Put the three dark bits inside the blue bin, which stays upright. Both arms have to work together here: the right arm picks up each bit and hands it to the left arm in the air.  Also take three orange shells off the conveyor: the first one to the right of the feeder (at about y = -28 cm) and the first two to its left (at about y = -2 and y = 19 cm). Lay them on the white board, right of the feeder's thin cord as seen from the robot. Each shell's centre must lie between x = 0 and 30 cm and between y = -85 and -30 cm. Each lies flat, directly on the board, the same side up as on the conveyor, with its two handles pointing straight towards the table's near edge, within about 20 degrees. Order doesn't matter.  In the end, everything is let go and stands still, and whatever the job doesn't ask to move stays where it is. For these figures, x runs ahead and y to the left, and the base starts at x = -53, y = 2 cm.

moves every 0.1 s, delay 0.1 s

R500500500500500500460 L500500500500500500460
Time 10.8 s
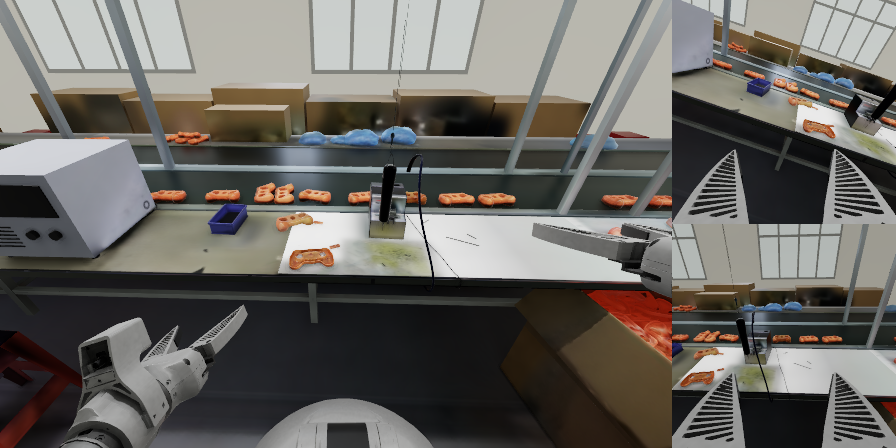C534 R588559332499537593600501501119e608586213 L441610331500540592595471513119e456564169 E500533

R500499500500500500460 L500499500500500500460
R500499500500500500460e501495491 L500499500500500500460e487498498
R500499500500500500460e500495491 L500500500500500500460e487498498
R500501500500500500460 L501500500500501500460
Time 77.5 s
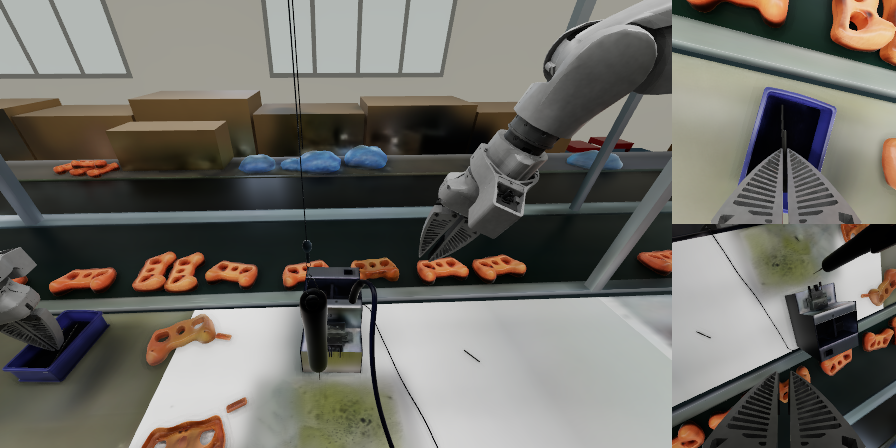C532 R544583354472593523409466526012e629493277 L350635339509599508596490525002e389504285 E500533

L502502500
hold
hold
L502500501
hold
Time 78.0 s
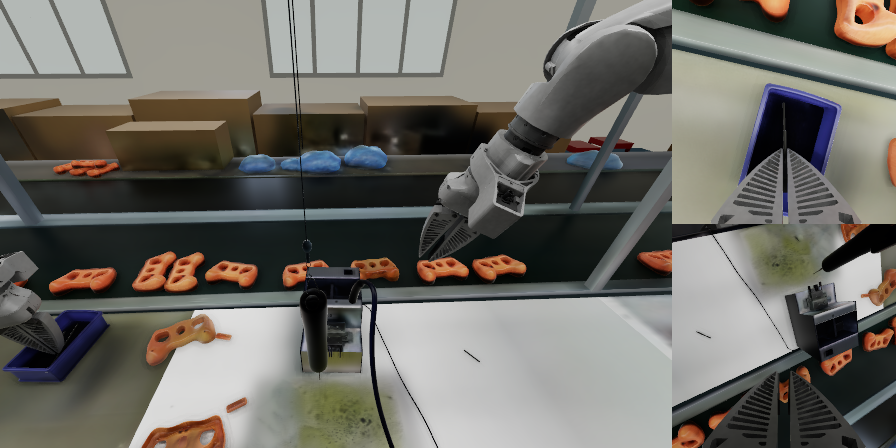C532 R544583354472593523409466526012e629493277 L350637338508599507596490525002e389505286 E500533

L501500500500500500519
L501500501500500500519
L501500501500500500513
hold
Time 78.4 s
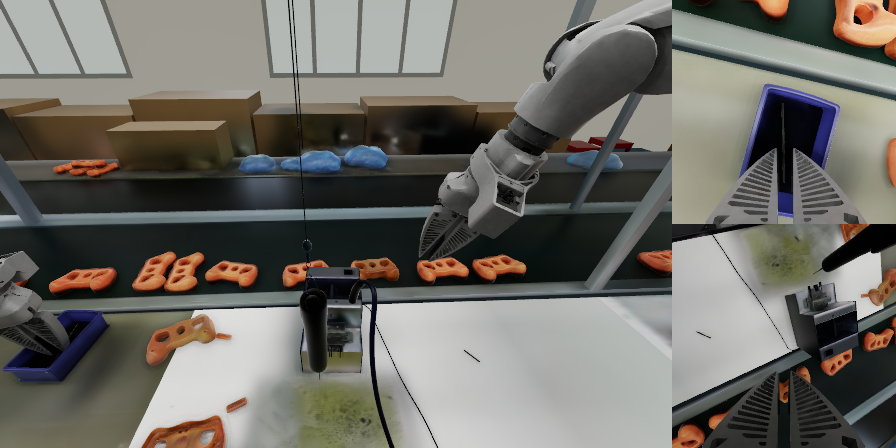C532 R544583354472593523409466526012e629493277 L350637338508599508596490525017e389505286 E500533

hold
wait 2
L500477500
L500453500
L500463502
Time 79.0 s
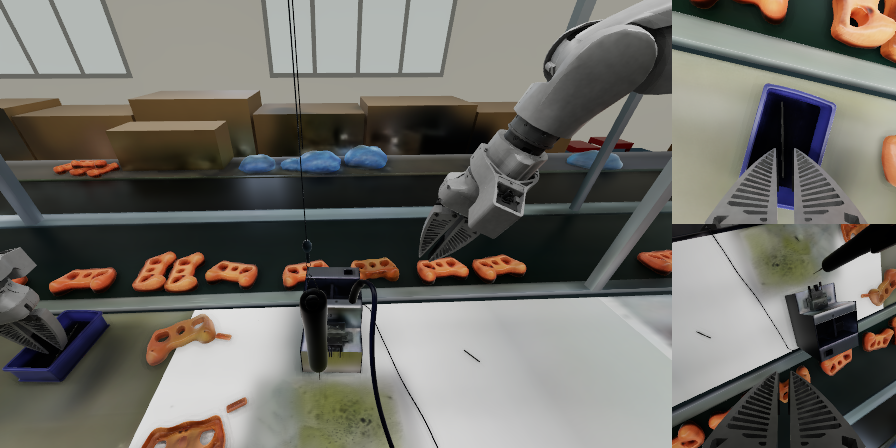C532 R544583354472593523409466526012e629493277 L350632338508599507596490525019e389503285 E500533

L500484504
L499498499
L498500497
L498500497
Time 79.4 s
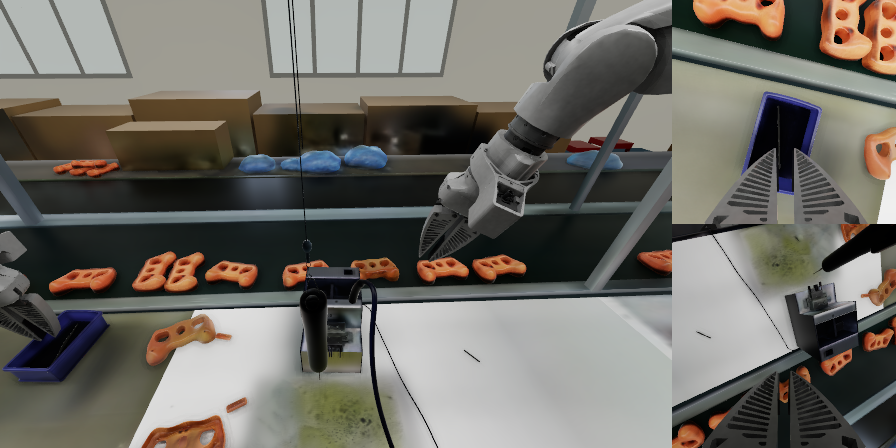C532 R544583354472593523409466526012e629493277 L351625339509599508596489525019e389499282 E500533

L498500497
L499501498
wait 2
R500501501501500499500e500499501
R501506505502498498500e499499503
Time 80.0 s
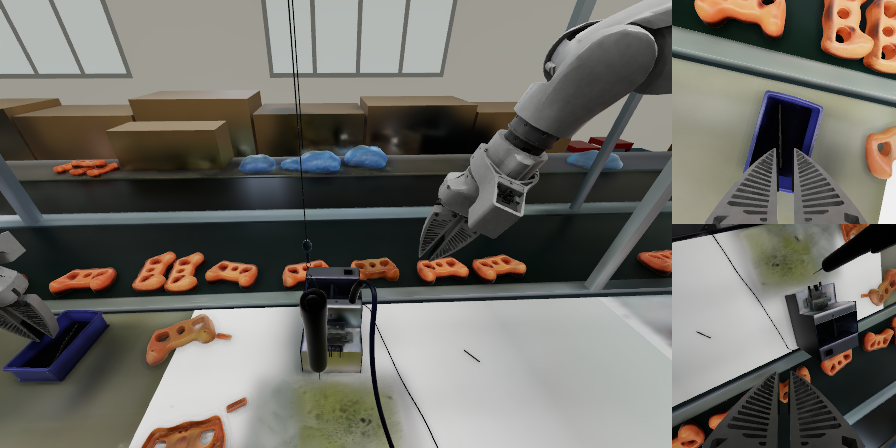C532 R544583354472593523409467526012e629493277 L350625339508599508596490525019e389499282 E500533

R504512510504495497500e498500506
R506519511504491496500e497501509
R507526509503488494500e496502512
R509533507503485493500e495502515
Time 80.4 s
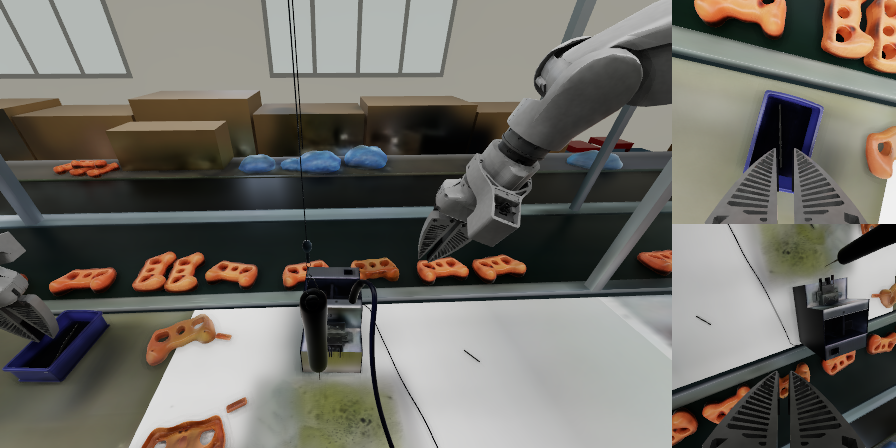C532 R546588358474593526406470515012e629493279 L350625338508599508596490525019e389499282 E500533

R510539504503483492500e494503516
R512545498501481491500e494505518
R514549492499479491500e493507519
R517551486497478491500e492508520
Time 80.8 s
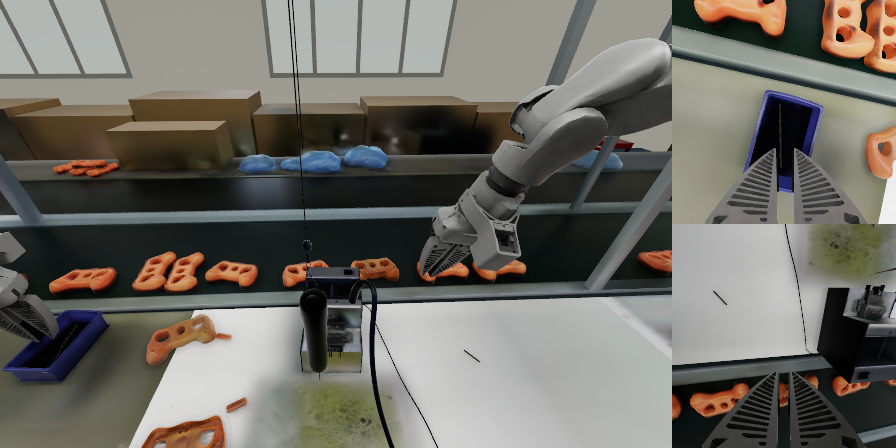C532 R550600361478594526402479493012e626494285 L350625338508599508596490525019e389499282 E500533

R520552480496478490500e492509520
R524552476494478489500e492511520
R527549473493479490500e492512519
R528545473492481490500e492512517
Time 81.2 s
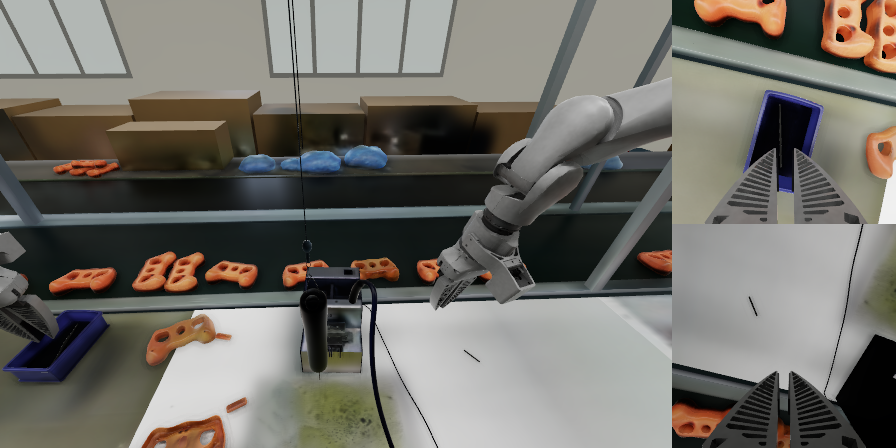C532 R559622354486598515409493459012e623498293 L350625338508599508596490525019e389499282 E500533

R529540472492483490500e492512516
R527533475492485492500e493511514
R523526479493488493500e494510511
R519519485495491494500e496508509
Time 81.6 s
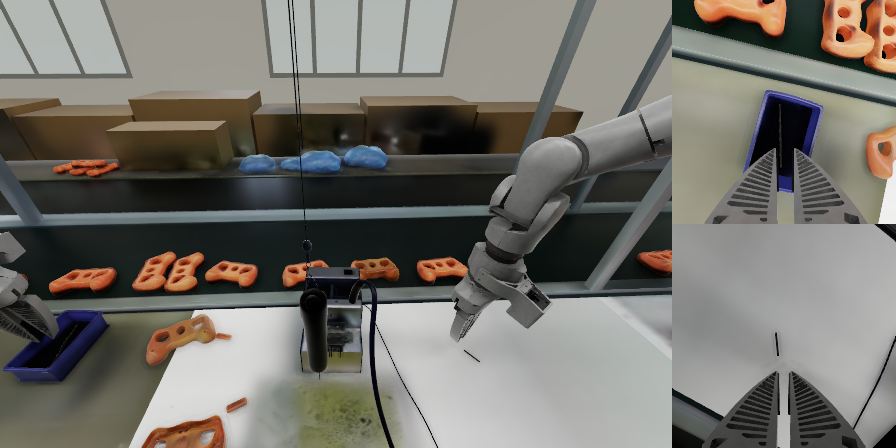C532 R571636345496600504420499440012e620502298 L350625338508599508596490525019e389499282 E500533

R510512491497495497500e497505505
R503505496e499502502
R501502499
R501502499
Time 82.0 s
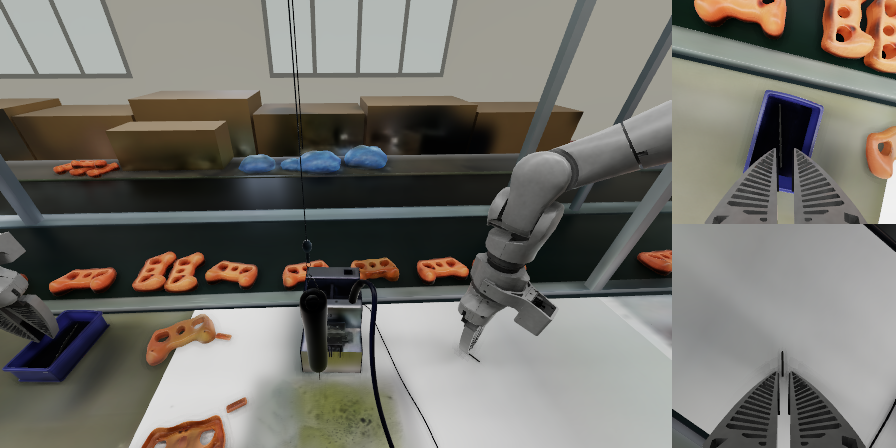C532 R574640342500600500424500435012e619504300 L350625338508599508596490525019e389499282 E500533

R501501499
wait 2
R501502499
R500503499
R500503500
R500503501
R499503502
R499503502
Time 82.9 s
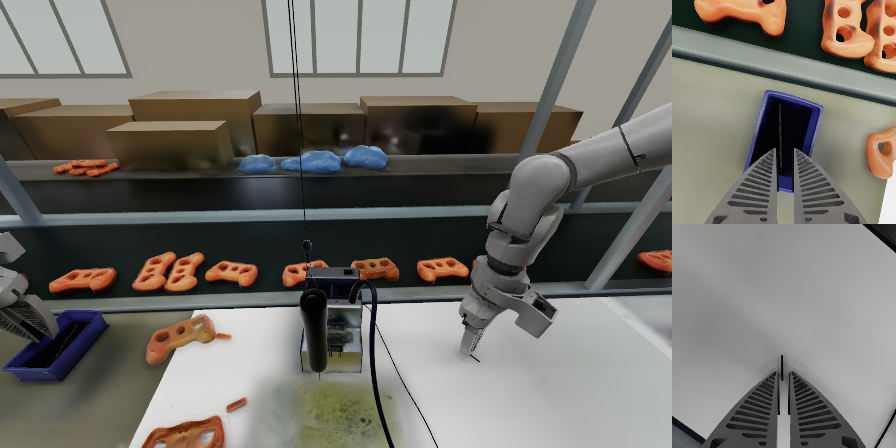C532 R575641341500600499424500435012e619504301 L350625338508599508596490525019e389499282 E500533

R499503503
R498502504
R498502503
R498503503
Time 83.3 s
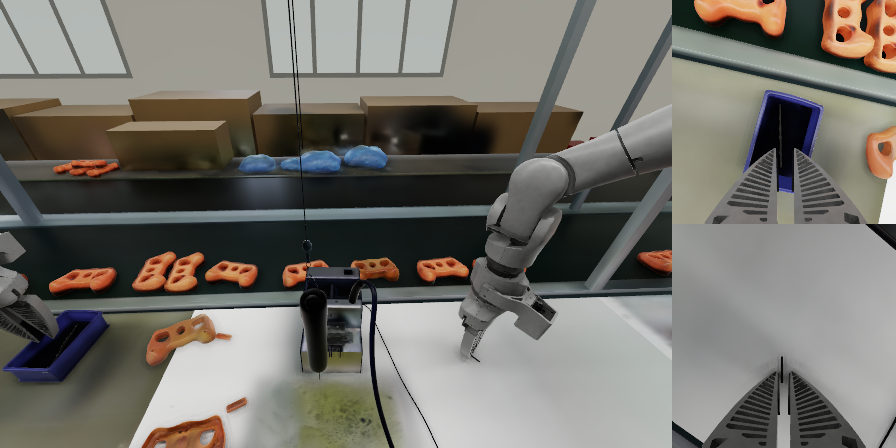C532 R575642341500600499424500435012e619505301 L350625338508599508596490525019e389499282 E500533

R498502504
R499501504
R499500504
R498499504
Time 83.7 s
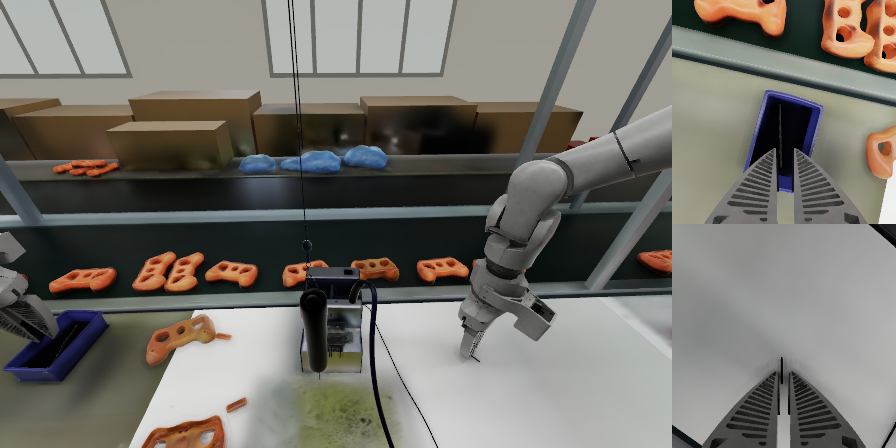C532 R575643341500600499424500435012e619505301 L350625338508599508596490525019e389499282 E500533

R498499504
R498499503
R498499503
R499500502
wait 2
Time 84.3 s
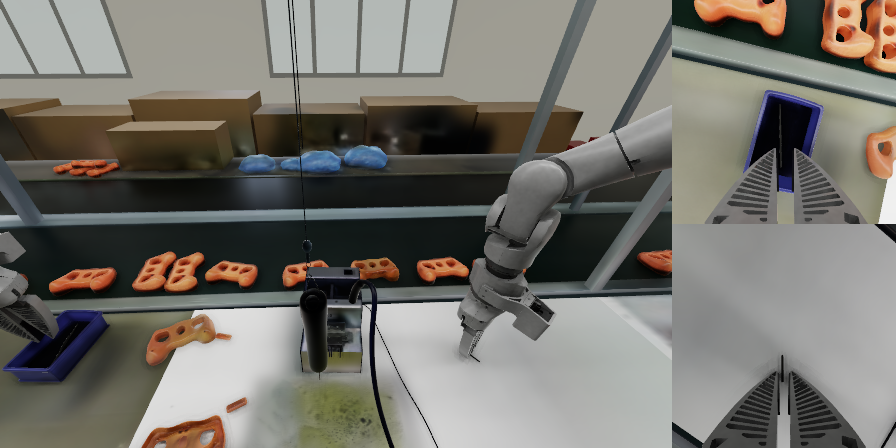C532 R575643341500600500424500435012e619505301 L350625338508599508596490525019e389499282 E500533

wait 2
R500501500
hold
R500502500500500500495
R500502500500500500495
R500501500500500500495
hold
R500497499
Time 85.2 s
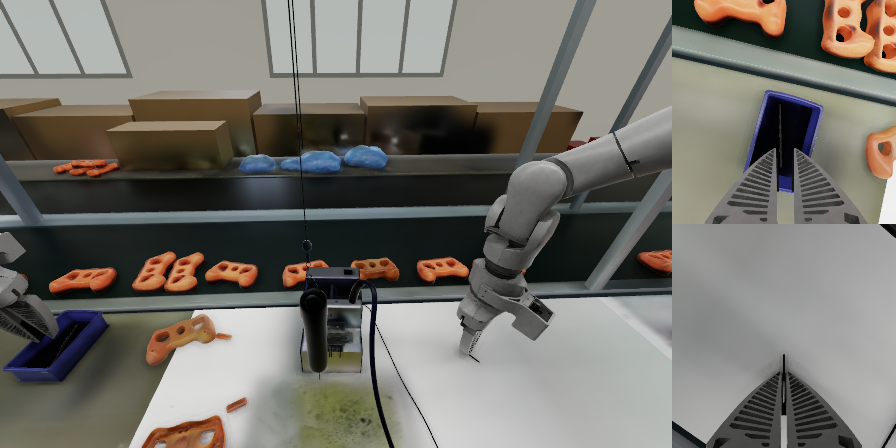C532 R575643342500600500424500435002e619505301 L350625338508599508596490525019e389499282 E500533

R500492499
R497488497
R495487493
R496491494
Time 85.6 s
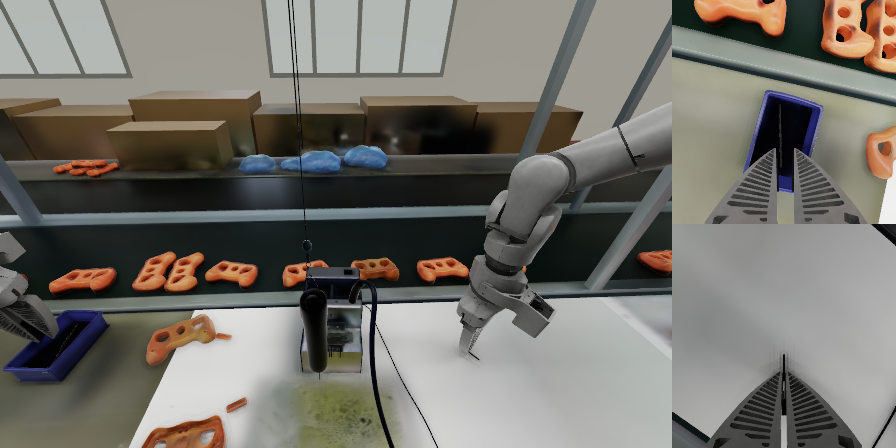C532 R574641342500600501424500435002e619504301 L350625338508599508596490525019e389499282 E500533

R499495497
R500498497
R500499497
R500499497
R500499497
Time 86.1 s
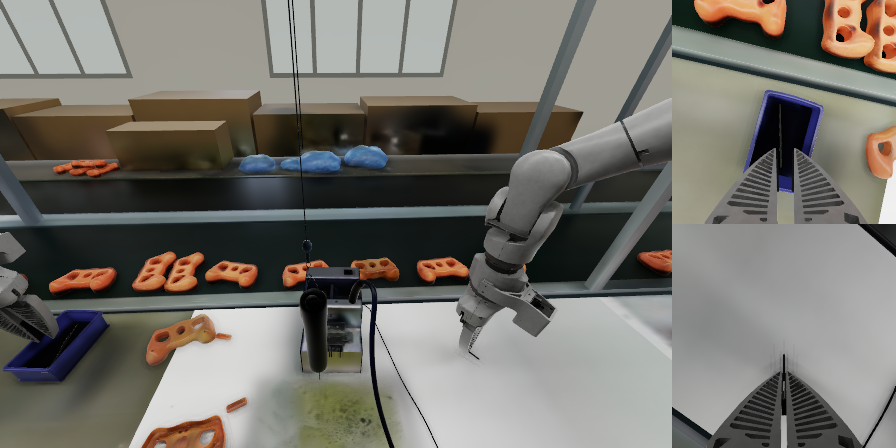C532 R573639341500600501424501435002e619503300 L350625338508599508596490525019e389499282 E500533

R501499498
hold
R498498500500501501500e500499500
R491494504501504502500e501497498
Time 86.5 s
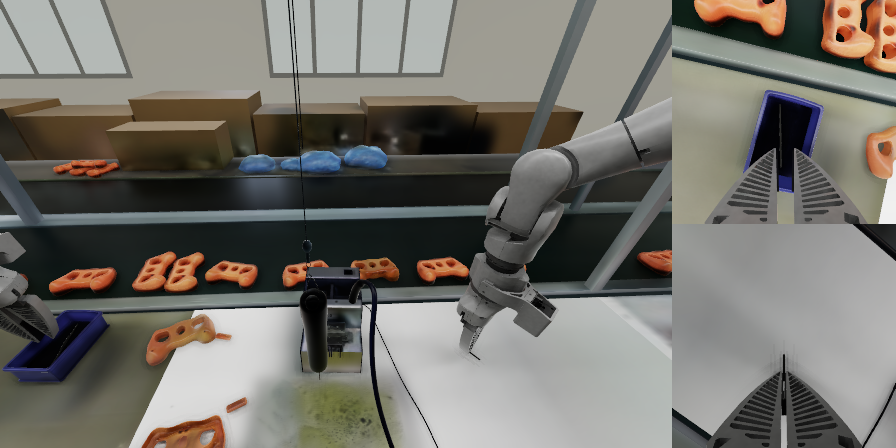C532 R573639341500600500424500435002e619503300 L350625338508599508596490525019e389499282 E500533

R483488509503507505500e502495495
R475481517505511507500e504493492
R470474521506515509500e506491489
R468467525507517510500e507490487
